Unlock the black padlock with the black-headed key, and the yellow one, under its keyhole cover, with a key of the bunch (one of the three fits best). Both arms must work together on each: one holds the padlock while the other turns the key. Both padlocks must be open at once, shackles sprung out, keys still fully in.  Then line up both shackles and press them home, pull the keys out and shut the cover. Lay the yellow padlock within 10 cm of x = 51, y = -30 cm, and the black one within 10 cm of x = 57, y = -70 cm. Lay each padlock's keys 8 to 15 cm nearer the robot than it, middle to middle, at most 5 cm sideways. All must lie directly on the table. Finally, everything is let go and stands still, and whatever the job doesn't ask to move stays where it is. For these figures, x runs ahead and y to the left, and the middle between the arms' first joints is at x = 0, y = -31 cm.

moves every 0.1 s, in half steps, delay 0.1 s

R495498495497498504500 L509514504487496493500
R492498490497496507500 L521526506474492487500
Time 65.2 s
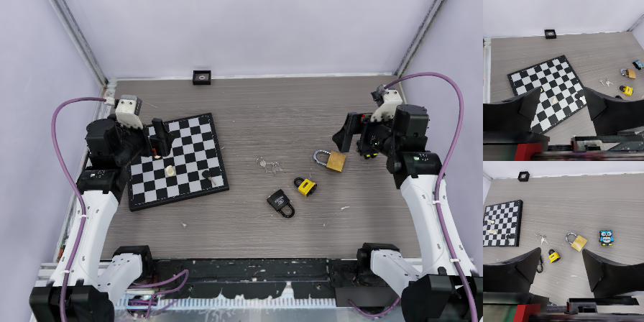C560 R569679375469551580595522522088 L441677377529536589596484475087

R478492477493490515500 L547560509440480474500
R468484467489484524500 L570578509415468466500
R458474455485482534460 L585588502398450470460
R451462448484480540460 L584604485390436481460
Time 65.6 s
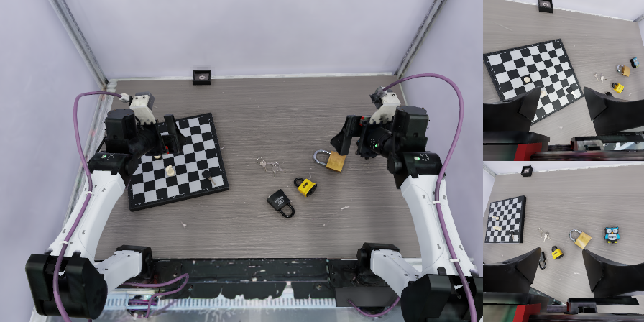C560 R567681372464554576593528524082 L449688379529558576594469488081

R446446443486478542460 L577610462392424502469
R444434441487476544470 L567610446398416521495
R449434446488478541475 L543602443420422536500
R455440449489480539488 L524594448439430543500
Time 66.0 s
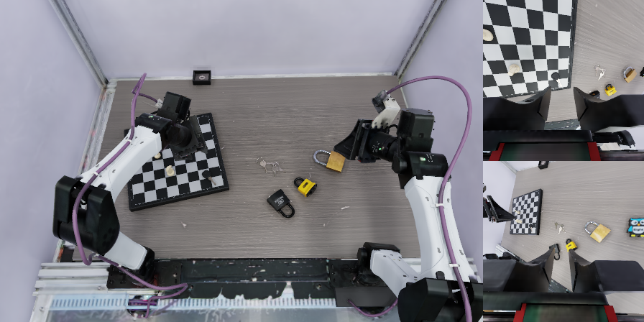C560 R561678365449553568585546528026 L466706376512591541592475530044

R465452461492486529500 L495574464462446538500
R473458470496490522500 L481554482480462529500
R481462482501492515500 L478526496495474517500
R488466490502494511500 L485506503500486510500
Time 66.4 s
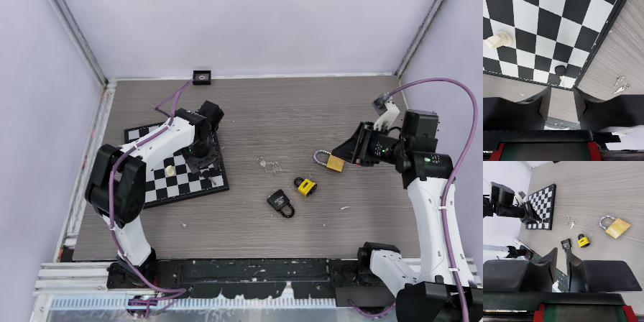C560 R557675360439551561577557529020 L469720370489597520584499554044

R491466494504496509500 L485500501500490508500
R493468497505498507500 L488500500500494508500
R494468499505498507500 L490500500499496508500
R494472499505498505500 L490502498499496508500
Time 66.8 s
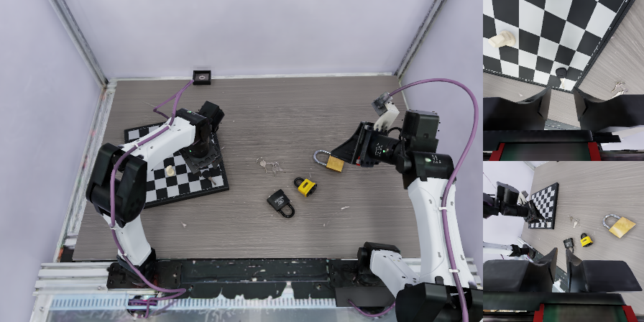C560 R556674359438550561576559529020 L468720371488597520583499556044

R496482497 L490500498499496506500
R498492498 L490500498499498506500
L494498499
L496498499
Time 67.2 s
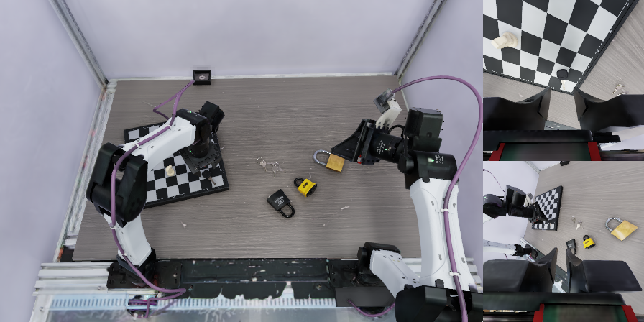C560 R556671359436547561574559531020 L467721371486597520582500557044

hold
hold
L502496502
L504496503
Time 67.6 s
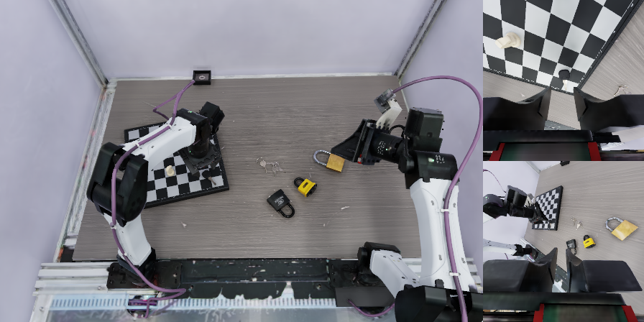C560 R556671359436547561574560531020 L467721371484597520582502557044

hold
hold
hold
hold
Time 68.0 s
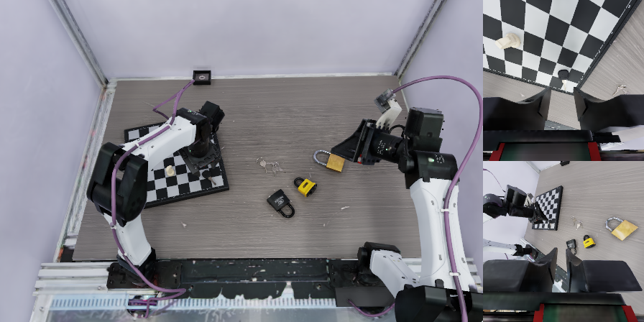C560 R556671359436547561574560531020 L467720371484597520582501557044

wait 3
L497506506500496500500
L494510511500494500500
L488522522500488500500
L485528528500484498500
L485524528500484498500
L489524524502484498500
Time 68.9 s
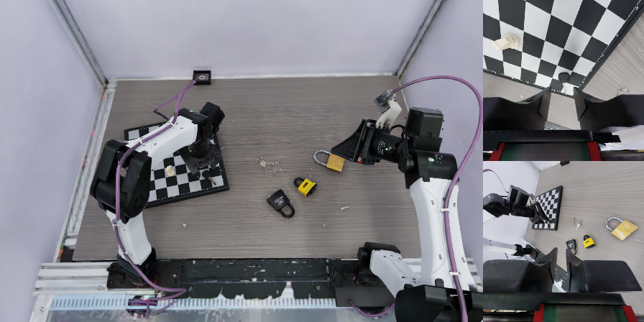C560 R556671359436547561574560531020 L466723372483597517580504560044

L499522518505488497500
L501520515505490497500
L502520509504492499500
L502522500
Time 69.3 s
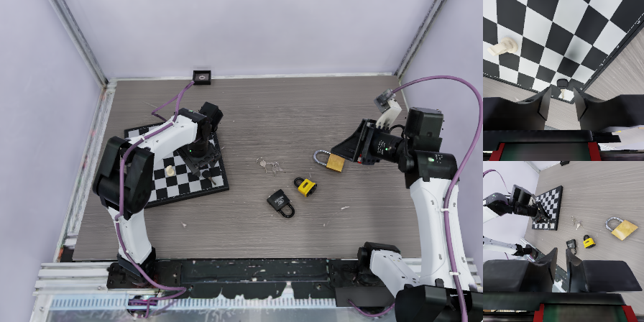C560 R556671359436547561574560531020 L466726374483597518577502564044

L501526494
L497526493
L496530489
L496532489
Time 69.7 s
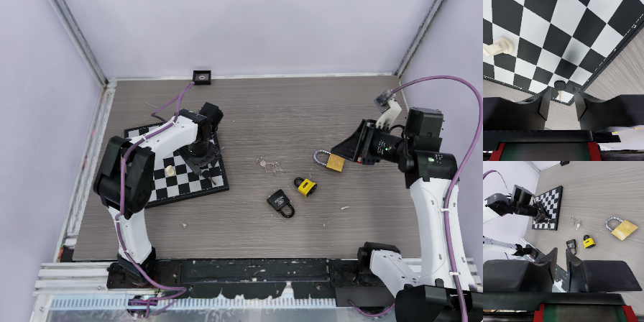C560 R556671359436547561574560531020 L466727375483597519576501565044

L496530489
L496526489
L494520491
L494518491
